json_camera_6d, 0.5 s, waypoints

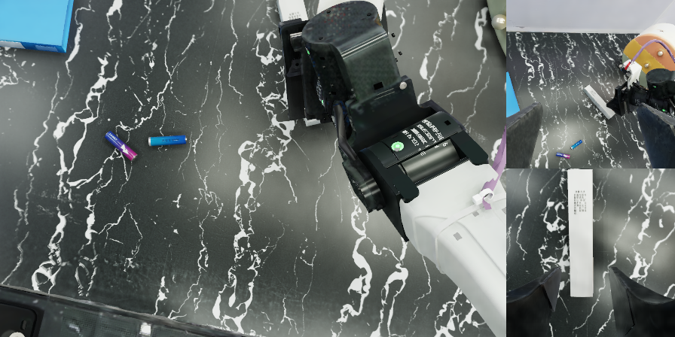R 74 -106 709, -16 -56 81, 98 -20 5, 50. L -206 -101 389, 57 -79 25, 79 44 -42, 92. Camera 767, 0 -13 -99
{"right": {"position": [0.074, -0.106, 0.709], "rotation": [-0.139, -0.804, -0.579, 0.978, -0.204, 0.048], "gripper": 0.050}, "left": {"position": [-0.206, -0.101, 0.389], "rotation": [-0.217, -0.432, -0.875, 0.794, 0.443, -0.416], "gripper": 0.092}}

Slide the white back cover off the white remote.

{"right": {"position": [0.062, -0.121, 0.708], "rotation": [-0.156, -0.784, -0.601, 0.976, -0.215, 0.027], "gripper": 0.048}, "left": {"position": [-0.206, -0.101, 0.389], "rotation": [-0.217, -0.432, -0.875, 0.794, 0.443, -0.416], "gripper": 0.092}}
